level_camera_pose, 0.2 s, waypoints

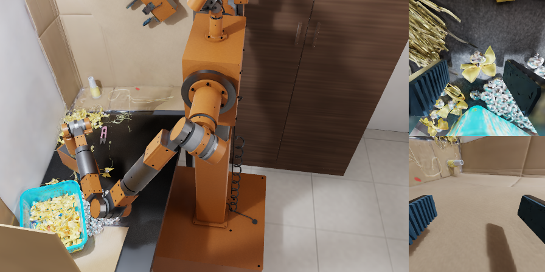R -282 770 1411, -77 63 13, -62 -78 7, 88. L -472 1175 844, 0 100 0, 84 0 -55, 58. Camera 1196, 0 74 68, 100 0 0
R429693603423563513438422507088 L382794461500600500584500445058

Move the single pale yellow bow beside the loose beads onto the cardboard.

L382796461500600500584500445058
